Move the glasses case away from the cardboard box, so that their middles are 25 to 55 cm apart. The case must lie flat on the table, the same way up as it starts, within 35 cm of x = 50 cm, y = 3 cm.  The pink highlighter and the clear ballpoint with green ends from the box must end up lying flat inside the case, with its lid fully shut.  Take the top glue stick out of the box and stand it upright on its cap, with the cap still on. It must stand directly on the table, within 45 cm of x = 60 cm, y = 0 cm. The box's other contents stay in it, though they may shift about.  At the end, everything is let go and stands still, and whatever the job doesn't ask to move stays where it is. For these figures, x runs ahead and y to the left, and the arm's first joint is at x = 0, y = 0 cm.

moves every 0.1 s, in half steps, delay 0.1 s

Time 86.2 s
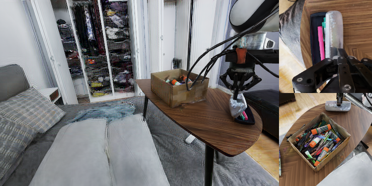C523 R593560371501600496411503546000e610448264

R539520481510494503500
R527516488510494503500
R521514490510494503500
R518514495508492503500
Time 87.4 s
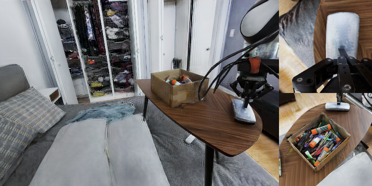C523 R600566366501600496411503546000e610448261

R508502503508494503500
R508502501508494503500
R506502500508494503500
R502500498506496502500
R498498496
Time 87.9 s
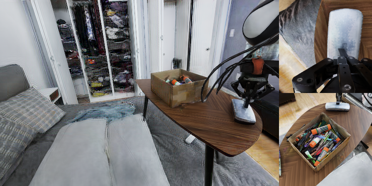C523 R601567367501600499410501544000e611448260

R494498497
R494498498
R492500501
R494502500
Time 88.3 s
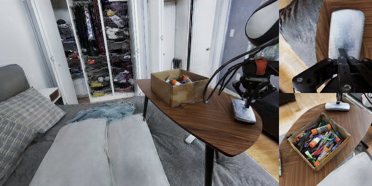C523 R602566367501600501410500543000e611449258

R494502500
R496502500
hold
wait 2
R483464515504496500540
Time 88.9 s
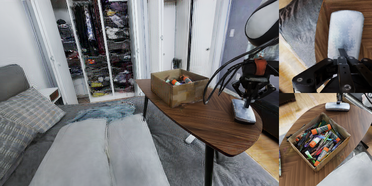C523 R601566367501600501409500543000e611449258

R468426531510490499540
R457392544516484497538
R452372546518480495528
R448378546515478493519
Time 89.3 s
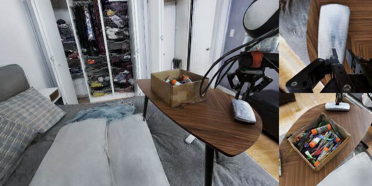C523 R597558372500600507408497539028e611449256

R446390549515478489509
R446420555513478487500
R447442559511480487500
R456464554507482487500
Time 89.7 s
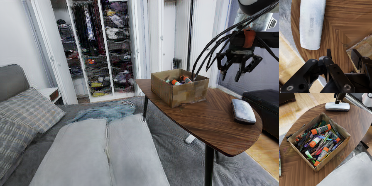C523 R587542380499598519405494529043e611450254

R453480564507484487500
R448490575509484487500
R444496579509484489500
R438498581509484489500
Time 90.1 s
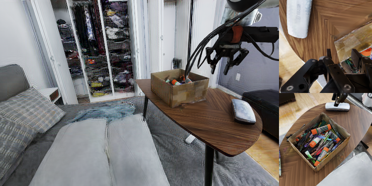C523 R579538387500597524402495521043e610449258

R437498583511486489500
R438496581511488491500
R453498564507492491500
R461498557505494494500
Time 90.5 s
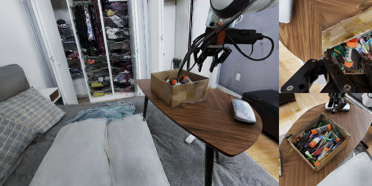C523 R570537396500596530401497513043e608448267

R468496553505496494500
R470496549507496493500
R474496544507498493500
R477498538505498494500
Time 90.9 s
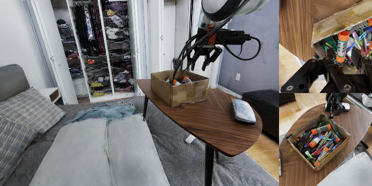C523 R564537402500595532400497508043e607447273

R483498536505500494500
R485496533503500494500
R487496531503500494500
R487496531503500494500
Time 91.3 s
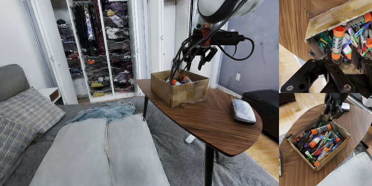C523 R561537405500594534400497506043e607447276

R489498531503500494500
R492498527503502494500
R496500522504502496500
R500498520504502496500
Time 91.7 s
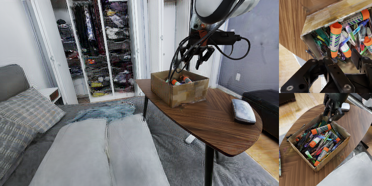C523 R560537406500594535400498505043e607447278

R501498518504504496500
R503498516502504496500
R503498516502504494500
R501500514
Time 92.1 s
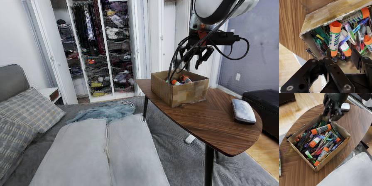C523 R559537407500593535400498506043e607447278

R501500508
hold
hold
R504500496
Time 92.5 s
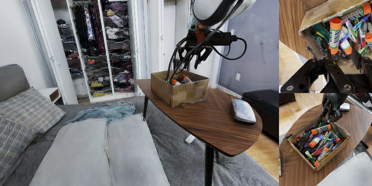C523 R559537409502593536400500507043e606448280

R503500494
R503500494
R502498496
R502498496
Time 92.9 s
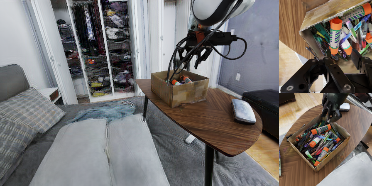C523 R559537409503593536400500507043e606448280

hold
hold
hold
R502528498510500499500
R504556498518500499500
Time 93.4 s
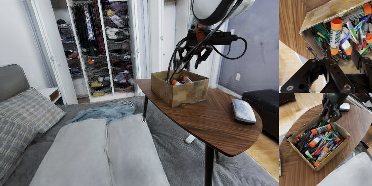C523 R560537409503593536400501507043e606448280

R504574498524498500500
R504566496518498503500
R502558504512498503500
R501544514508498503500
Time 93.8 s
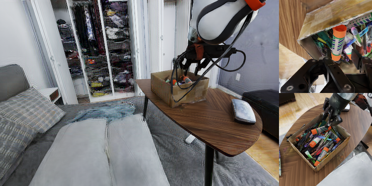C523 R560545409505590543400502507043e605448280

R498540522506498503500
R496540522504498506500
R494536521504498506500
R493528517502498506500
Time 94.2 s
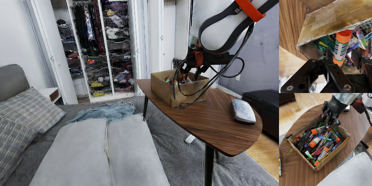C523 R561550410505590544400503507043e605448283

R493524515502498506500
R491520515504498506500
R491520517504498506500
R491522517504498506500
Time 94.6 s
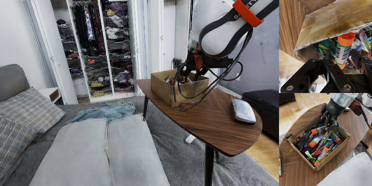C523 R562553412505590544400502507043e605448286

R491520515
R489514513
R489510511
R489506509
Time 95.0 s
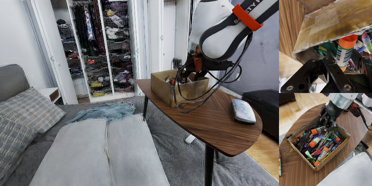C523 R562555412505590544400502507043e605449288

R489504509
R491504509
R493504507
R496506504
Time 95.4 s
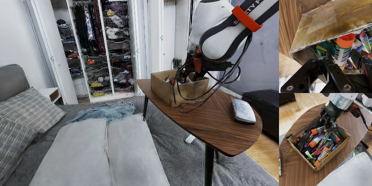C523 R561555413504589545400501507043e606449289

R498504500
hold
hold
hold
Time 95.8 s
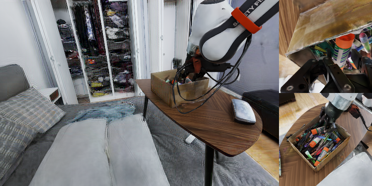C523 R560556414502589546400499506043e606449290

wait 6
R502498498500500498460
R502498498500500498460
R502498498500500498462
R502498498500500498472
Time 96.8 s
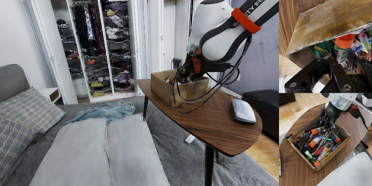C523 R560556414502589546400500506027e606449290

R502498498500500500475
R504498498500502500475
R502470500496502500475
R500442502492504503490
R500418502481508508490
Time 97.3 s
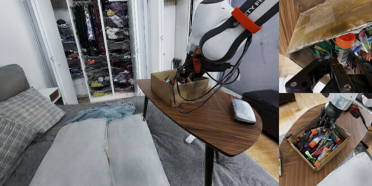C523 R560555414503589546400499507026e606449289

R496402500471508512490
R496404496461510517490
R498412494456510522490
R507432493452510526490
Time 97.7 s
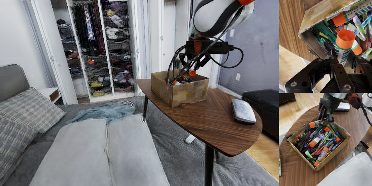C523 R563542413503594534401496517026e606448285

R517450493452508528490
R531470491450508528490
R540486493450508530490
R550496494450510532490
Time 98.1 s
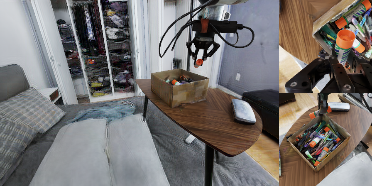C523 R570533410496599514404492528026e608448287

R556500493450510532490
R560502493452510532490
R558500493453510534490
R556500495453510534490
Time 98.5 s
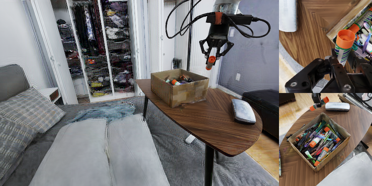C523 R582533406485598491409490540026e611449294

R554500496453510536490
R548508500455510536490
R542516503455510536490
R531526508457512536490
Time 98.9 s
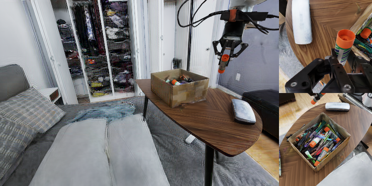C523 R594534402472592471415490551026e615452304

R523536510457512536490
R511548513457514534490
R503558516455514534490
R492562519456516532490
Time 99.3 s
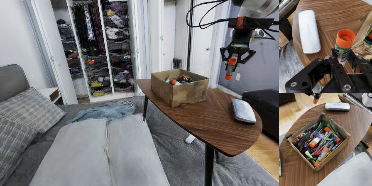C523 R601540400458579456421492560026e620458315

R486560521460516529490
R484552523466514525490
R484530523478510520490
R484522521481508518490
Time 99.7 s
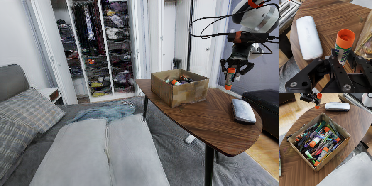C523 R601551399447565446426496567026e625465326

R484514519483508515490
R483512517483508515490
R485512517485508515490
R486514519487508513490
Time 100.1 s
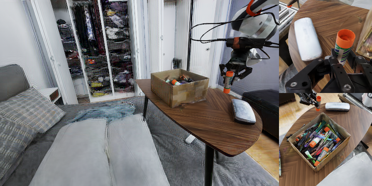C523 R601554400444559443428498569026e627470331

R488514519487506513490
R487514517487506513490
R485512517487506513490
R487506517491506513490
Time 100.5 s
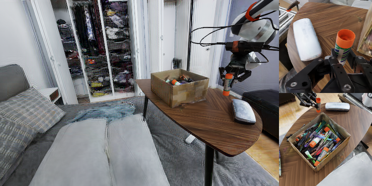C523 R601557400441555441429501571026e628473334

R487502517493504511490
R487496517495504510490
R487494517497504510490
R487492515497504510490
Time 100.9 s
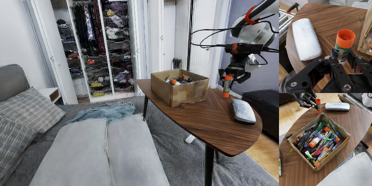C523 R601559400440553440430501571026e629474335

R487494515497504508490
R491498513497502506490
R493502511
R495504506
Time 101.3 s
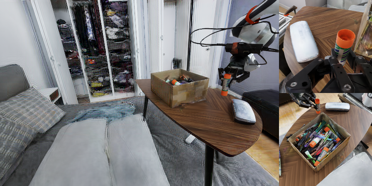C523 R600557401437550441431499572026e630475336

R496502502
hold
hold
hold
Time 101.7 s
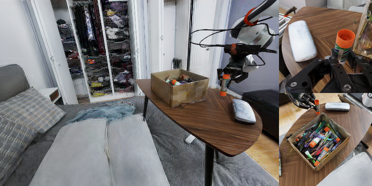C523 R599558402437550440431500572026e629477337

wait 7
R500508496
R500514496500500502490
R500520496
R500520498
R500524500
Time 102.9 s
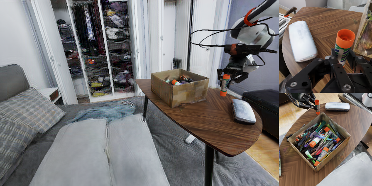C523 R599558402437549440431500572026e629477337

R500528502502498504490
R500534504
R500538506504498506490
R500534506504498504490
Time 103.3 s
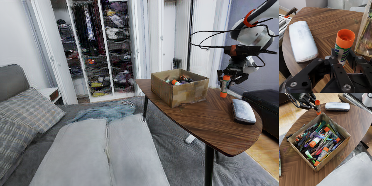C523 R599560401437548439431501572026e629477338

R501528508506498503490
R501524510506498503490
R501520510508498503490
R501520510508498503490
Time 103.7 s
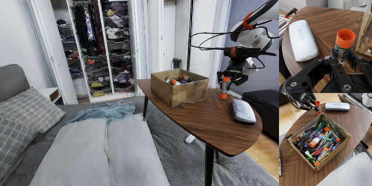C523 R599561401437547439431501572026e630478338

R501520510508498503490
R501518508506500502490
R500514504
R500510502
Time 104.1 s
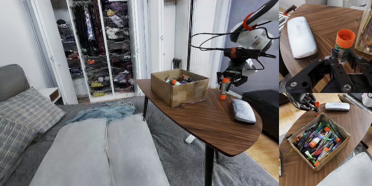C523 R599563402437549440431498572026e630479339

R500504500
hold
hold
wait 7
R502502500500500500540
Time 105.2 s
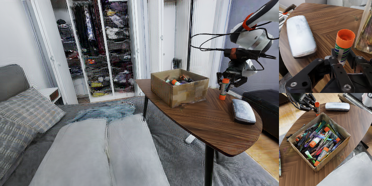C523 R599563402436549440430498572026e630479339

R502502500500500500540
R502502500500500500540
R502494496498498502535
R515472511498498502525
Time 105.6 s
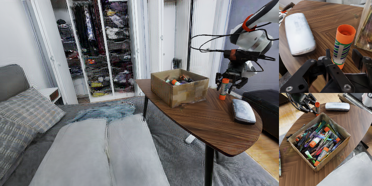C523 R599565402436549441431498572050e630479339

R528454524498498502515
R541438535498498502505
R550428542
R554428546494498500500
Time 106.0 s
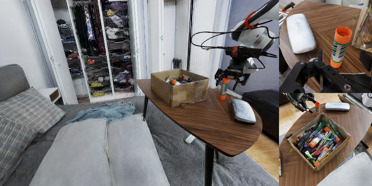C523 R602560405436550442431495572071e631480339

R554430548492498499500
R537452535492498499500
R522470522492498499500
R509484511490498499500
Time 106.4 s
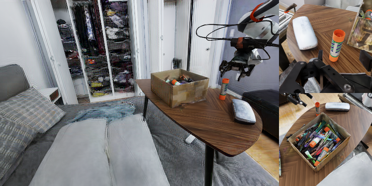C523 R609552411436551442431494572071e634484342

R504488504490498499500
R502486502490498499500
R500484500492500499500
R500486502494500498500
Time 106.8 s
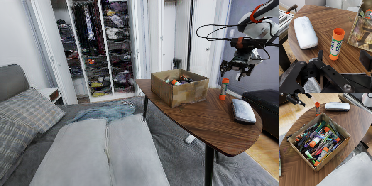C523 R609552411436549441430496572071e635487343

R500488502
R498492502
R498496502
hold
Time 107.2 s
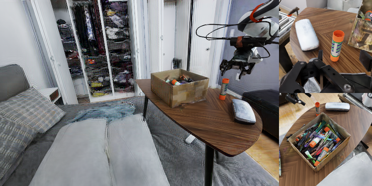C523 R610551412437549440430498572071e635488344

hold
hold
hold
hold
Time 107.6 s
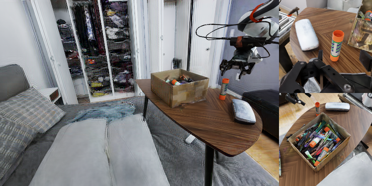C523 R610551412437549440430498572071e635488344

hold
hold
hold
hold
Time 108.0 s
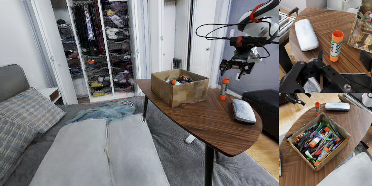C523 R609551412436548440430498572071e635488344

hold
hold
hold
hold
